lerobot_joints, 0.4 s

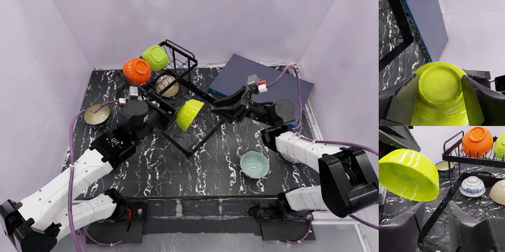R joints 18 80 35 66 -54 25, 287 -52 283, 26 94 20, 96 -24 -12, 31. L joints -40 57 51 -12 -11 -79, 275 76 294, 85 -44 -30, 14 -37 92, 57. Camera -126 25 850, 51 2 -86, 0 -100 -2
{"right_j1.pos": 18.4, "right_j2.pos": 80.2, "right_j3.pos": 35.1, "right_j4.pos": 66.1, "right_j5.pos": -53.7, "right_j6.pos": 25.5, "right_grip.pos": 34, "left_j1.pos": -39.7, "left_j2.pos": 56.8, "left_j3.pos": 50.7, "left_j4.pos": -12.0, "left_j5.pos": -11.3, "left_j6.pos": -78.5, "left_grip.pos": 63}

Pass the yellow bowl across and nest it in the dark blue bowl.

{"right_j1.pos": 19.6, "right_j2.pos": 82.6, "right_j3.pos": 34.9, "right_j4.pos": 68.7, "right_j5.pos": -54.6, "right_j6.pos": 27.6, "right_grip.pos": 33, "left_j1.pos": -42.5, "left_j2.pos": 54.8, "left_j3.pos": 45.5, "left_j4.pos": -3.8, "left_j5.pos": -13.1, "left_j6.pos": -82.4, "left_grip.pos": 45}
